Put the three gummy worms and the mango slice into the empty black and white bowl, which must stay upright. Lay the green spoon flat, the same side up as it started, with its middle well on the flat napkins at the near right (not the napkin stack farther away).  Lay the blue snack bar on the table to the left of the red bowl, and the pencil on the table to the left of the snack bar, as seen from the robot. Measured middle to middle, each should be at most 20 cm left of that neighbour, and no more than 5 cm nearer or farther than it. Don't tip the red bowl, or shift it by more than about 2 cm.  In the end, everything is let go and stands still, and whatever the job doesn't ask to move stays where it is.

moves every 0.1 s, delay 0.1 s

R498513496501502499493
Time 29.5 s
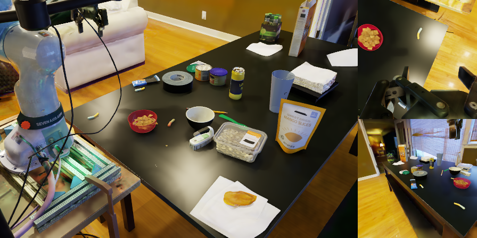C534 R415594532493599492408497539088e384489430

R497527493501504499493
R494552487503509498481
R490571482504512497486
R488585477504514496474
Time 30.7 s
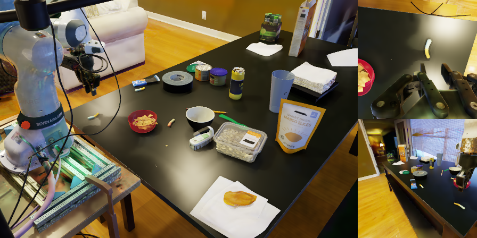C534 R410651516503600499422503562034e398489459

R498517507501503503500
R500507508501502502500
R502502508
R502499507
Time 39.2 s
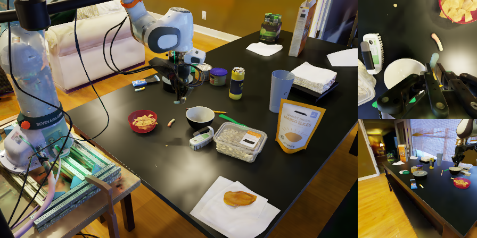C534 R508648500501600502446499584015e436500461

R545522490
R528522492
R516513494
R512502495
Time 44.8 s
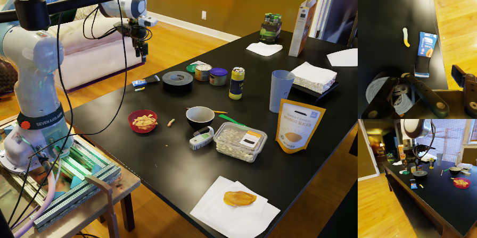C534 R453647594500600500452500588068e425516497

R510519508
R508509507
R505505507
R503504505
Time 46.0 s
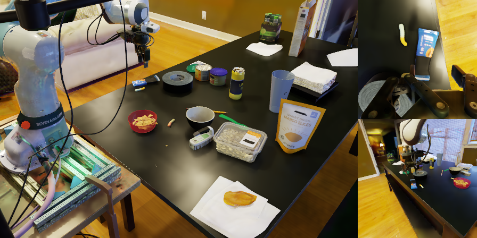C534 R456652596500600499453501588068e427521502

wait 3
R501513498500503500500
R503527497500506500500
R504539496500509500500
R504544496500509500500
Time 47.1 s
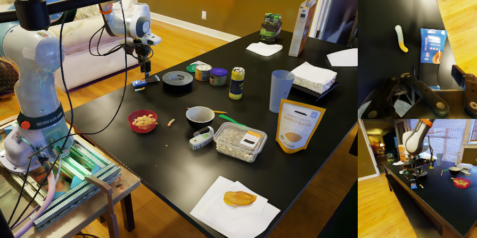C534 R457667594501600500462500592068e429529506

R501517503
R501513503
R501512503
R500511502
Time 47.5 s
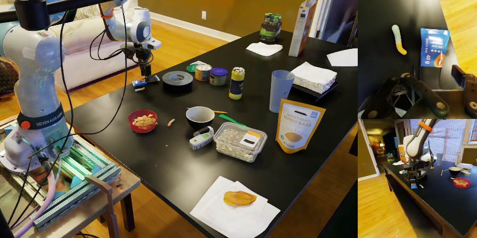C534 R458671594501600500462500593068e429531507

R500511502
R500509502
R501509502
R501509502
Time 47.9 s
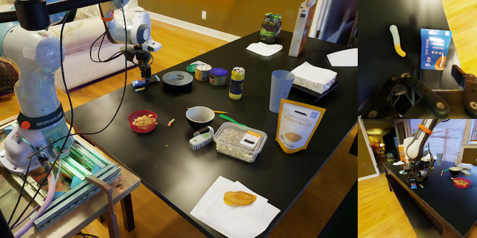C534 R457674594501600500462500593068e430533508

R501507502
R501505502
R500503502
R500502501
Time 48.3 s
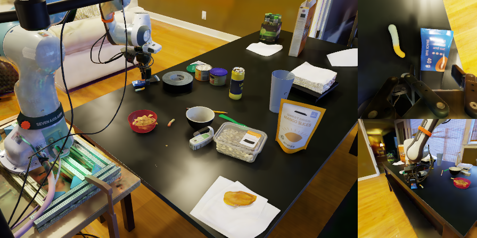C534 R458675594501600500462500593068e430534509

R500501501
hold
hold
R500500500500500501460
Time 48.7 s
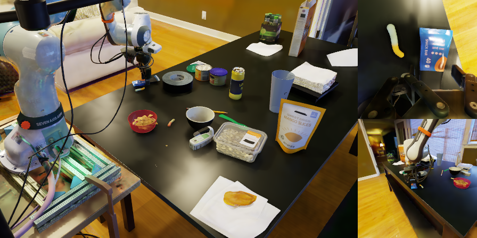C534 R458676595501600500462500593068e430535509

R500499499499500501460
R500499499499500501460
R500499499499500501460
R499499498499500501460
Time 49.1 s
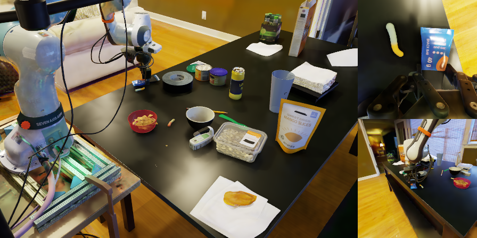C534 R458675595501600501462500593045e430535509

R499500497499500501460
R499486497499500501460
R499472496499500501460
R494452480499497501490
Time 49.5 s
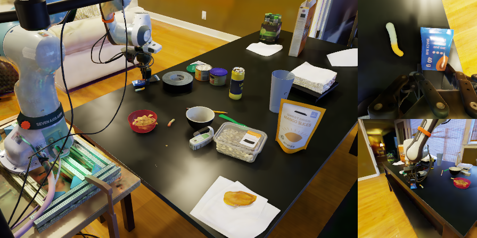C534 R458675595501600500462500593045e430533508

R489434463500494501490
R480439435500488501490
R473451411499484501490
R468469395499482501490
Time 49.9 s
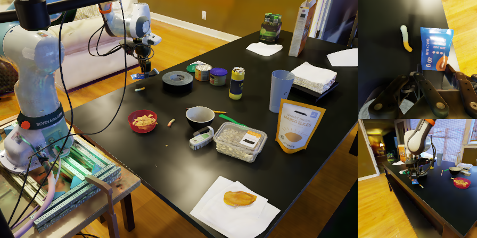C534 R457661586500600499456501590045e428522500

R466481389501481500490
R465487389502480500490
R465488390502480500490
R467487392502480499490
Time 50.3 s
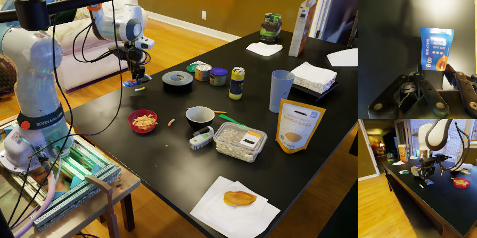C534 R449660557499600498441501581044e426507487

R468486395503480499490
R471497405503481499490
R474510414503483499490
R482524442503488498490
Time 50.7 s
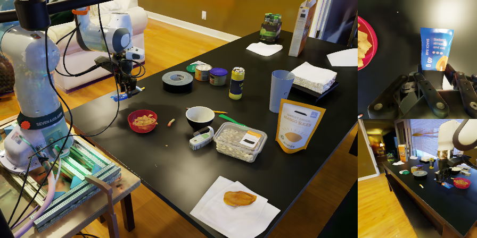C534 R441662529499600497428501569044e423501479

R488536467503493499490
R492534488503497499490
R493531500503498500490
R496521504
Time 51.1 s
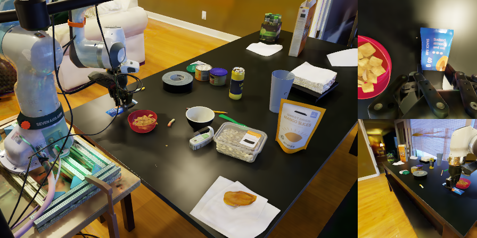C534 R439671519500600498424501565044e424504483

R499511506
R501504505
R500499505
R499497504
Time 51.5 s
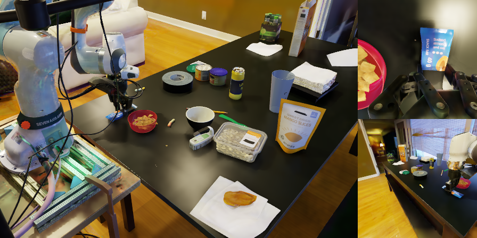C534 R439675520500600498423501564044e425507488

R498497503
R498498502
R498498500
R498499498
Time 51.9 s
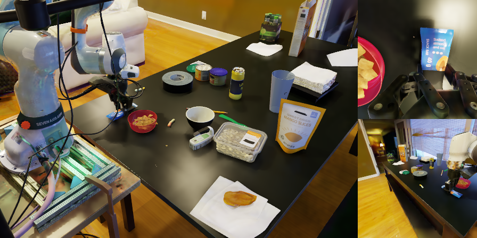C534 R439674521500600500423500564044e425507488

R498499498
R499499498
hold
hold
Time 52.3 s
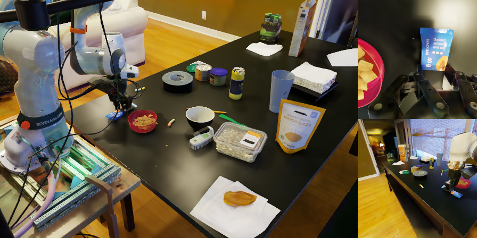C534 R438674521500600500423500564044e425507488

hold
R500499500500500500514
R500498500500500500514
R500498500500500500514
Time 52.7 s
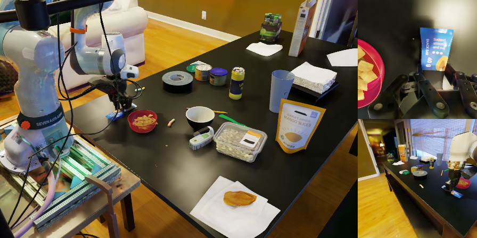C534 R438674520500600500423500564050e425507488

R500498500500500500509
R500486500
R500474500
R503456512499502500500
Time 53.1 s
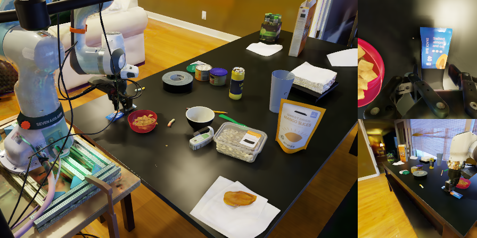C534 R438673521500600502423499564058e424505485

R507441521498503500500
R515447542498506499471
R521459559498507499471
R523478572498508500475
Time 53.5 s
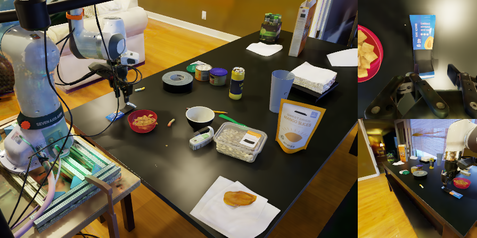C534 R441658532502600502427500568046e422499477

R521494582498509502484
R519505586498510503493
R517512588498511504500
R513516581497510505500
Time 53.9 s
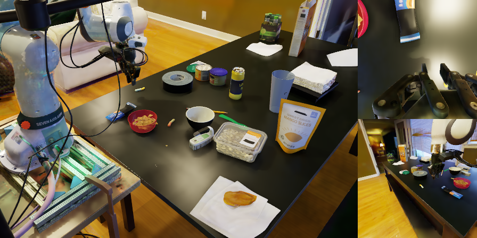C534 R449652554504600503433501574030e422501480

R512517573497509504500
R509516556497507504500
R507515543497506504500
R503513526497504503500
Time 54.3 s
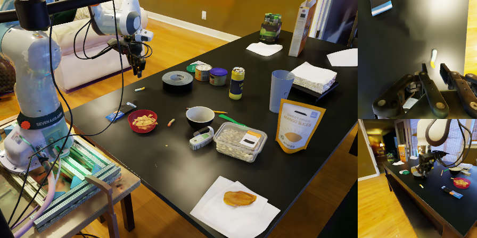C534 R453654572503600502439500579030e426508488

R501511515498503503500
R498509508498502503500
R496508504498501503500
R496507503498501503500
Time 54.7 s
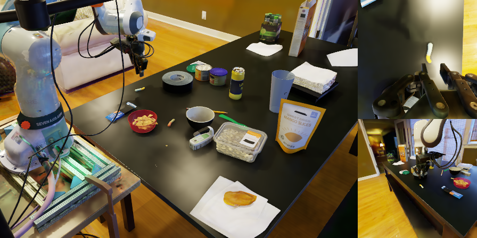C534 R454655575503600502440500580030e428511491

R496507503497501503500
R496506504498501502500
R497505504
R499503502
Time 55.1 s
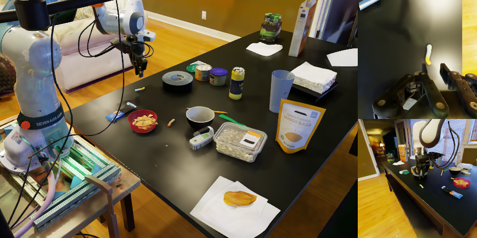C534 R453656576501600500441500581030e428512492

hold
R502499499
R501498499
R500498499
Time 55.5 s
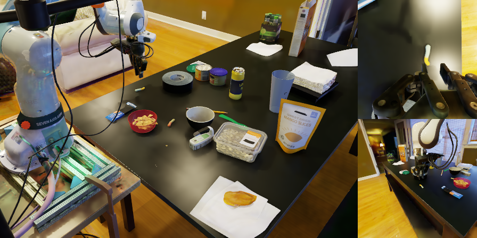C534 R453657576500600500441500581030e428513493

R500499499
R499499499
R500499499
R499499499
R500499498
R500499498
R500514498500501500500
R500526498500502500500
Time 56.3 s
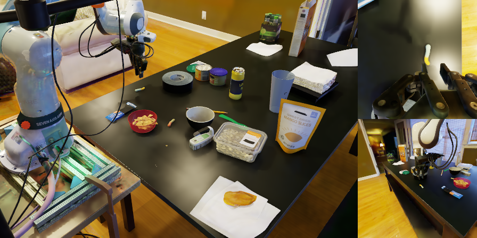C534 R453657576501600500441500580030e428514493

R499536499
R499533502
R500532505502503500500
R501528508502503499500
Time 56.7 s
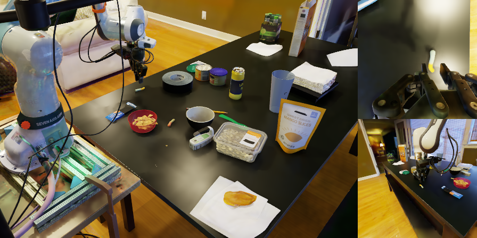C534 R452665573499600498441501581030e429517496

R502525509503502499500
R502522510503502499500
R502518509503502499500
R503516509502502499500
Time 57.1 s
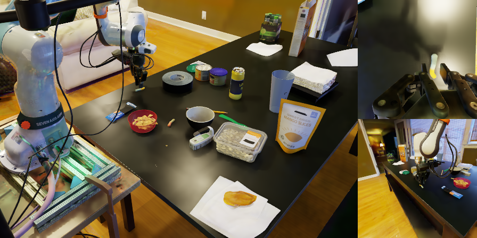C534 R452670573499600498441501581030e431520498

R503515508502502498500
R502515508502502498500
R502513508503501498500
R502513508503501498500
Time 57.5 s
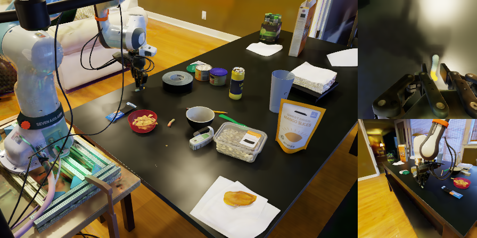C534 R452673573499600498442501581030e431522500

R502513508503501498500
R502512507502501498500
R502510507502502498500
R502508507502502499500
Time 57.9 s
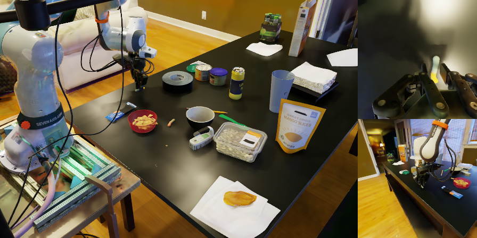C534 R452675573499600498442501581030e431523501

R502506507502502499500
R502505507502501499500
R502505506502501499500
R501505506
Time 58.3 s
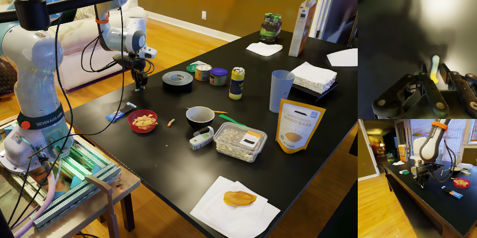C534 R453675574500600498442501581030e431524501

R500505504
R500503502
hold
hold
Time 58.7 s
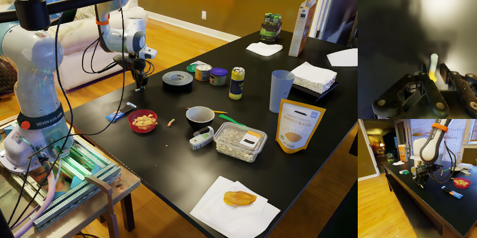C534 R453676575500600499442501582030e432525501

hold
hold
hold
hold
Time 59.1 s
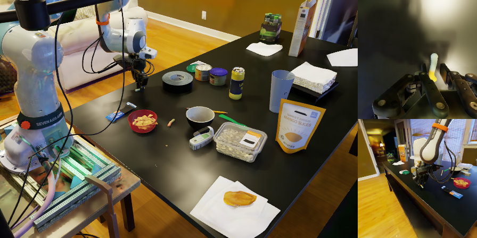C534 R453676575500600500443500582030e432525501

hold
hold
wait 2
R499500500500500500470
R499498500500500500470
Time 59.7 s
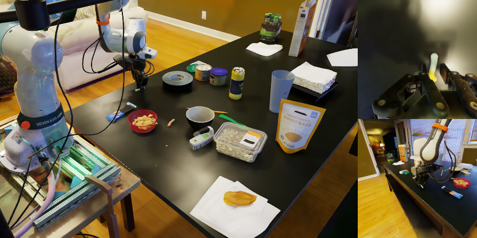C534 R453676576500600500443500582027e432525501

R499498499500500500473
R499498499500500500482
R499482499500500500486
R499469499500500500486
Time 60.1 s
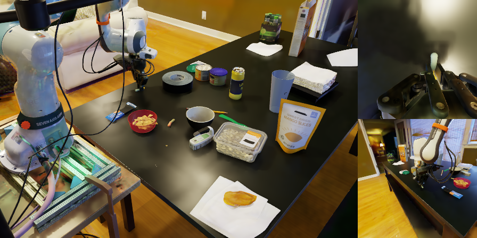C534 R453676576500600500443500582014e432524500

R501443496500500500486
R504418492
R517409471
R528410452
